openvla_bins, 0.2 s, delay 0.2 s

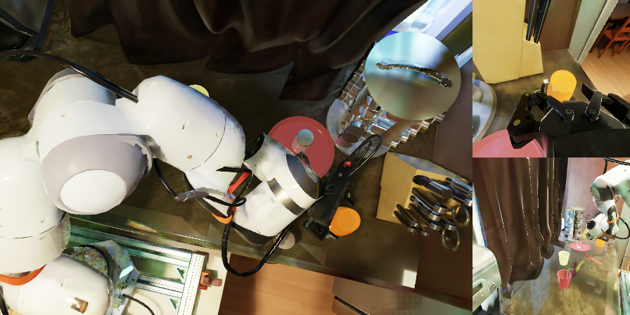R 265 156 954, 67 51 53, -50 85 -19, 88. Camera 1024, 0 -20 -98

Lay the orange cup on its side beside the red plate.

129 129 129 128 128 128 243
